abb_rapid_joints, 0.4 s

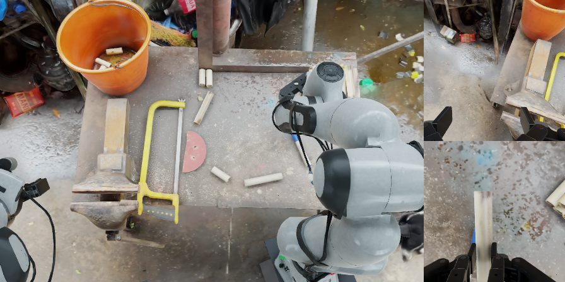R joints -30 1 10 -153 0 152 -39, 392 -444 83, -1 0 -100, 33 -94 -1, 23. L joints 3 -64 7 -160 2 123 6, 344 355 397, 47 -2 -88, 1 -100 3, 90. Camera 3 -8 1372, 31 -10 -95, -30 -95 0
T_ROB_R: MoveAbsJ [-30.0,0.5,10.1,-152.8,-0.3,151.8,-39.1], vmax, fine, tool0;
T_ROB_R: g_MoveTo 23.1;
T_ROB_L: MoveAbsJ [3.2,-64.3,7.5,-160.2,2.4,123.1,5.7], vmax, fine, tool0;
T_ROB_L: g_MoveTo 89.6;

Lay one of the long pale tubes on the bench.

T_ROB_R: MoveAbsJ [-25.3,3.4,13.3,-151.8,-2.2,154.5,-14.9], vmax, fine, tool0;
T_ROB_R: g_MoveTo 0.0;
